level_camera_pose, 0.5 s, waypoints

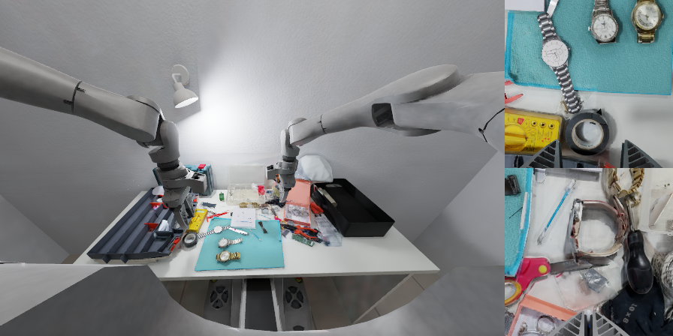R 155 512 550, 0 100 2, -9 -2 100, 2. L -245 446 367, 0 100 0, 4 0 -100, 48. Base. Camera 585, 0 50 86, 100 0 0
R539628387500600502491498600002 L439612342500600500504500400048 B500500500

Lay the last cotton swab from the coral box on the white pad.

R490628382501600510501490600000 L439612342500600500504500400049
